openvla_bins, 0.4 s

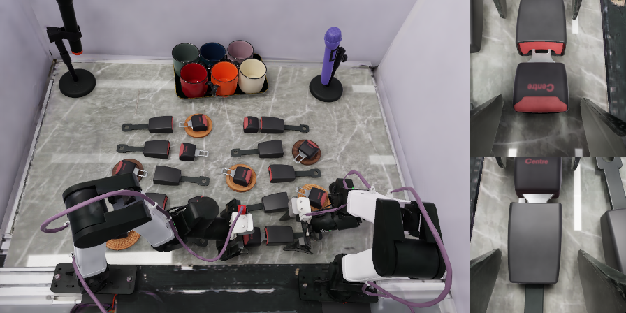R 139 206 971, -91 26 33, -6 -87 49, 80. L 29 212 962, 88 18 43, 6 87 -49, 80. Camera 963, 6 -49 -87

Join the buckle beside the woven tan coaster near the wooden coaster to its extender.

128 128 128 129 128 128 115 128 126 128 128 129 127 114
